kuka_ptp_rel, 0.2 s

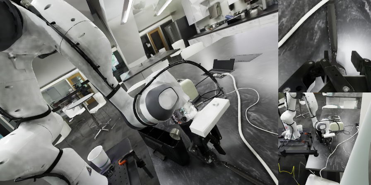R joints -7 23 -13 -138 -52 166 -75, 477 -179 58, 8 -33 -94, -96 -27 1, 47. Camera 326 -429 473, 13 94 -30, 84 -27 -48

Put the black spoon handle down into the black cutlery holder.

PTP_REL {A1 0.43, A2 0.52, A3 -0.49, A4 0.20, A5 -1.05, A6 0.32, A7 0.62}
GRIP(46.5)
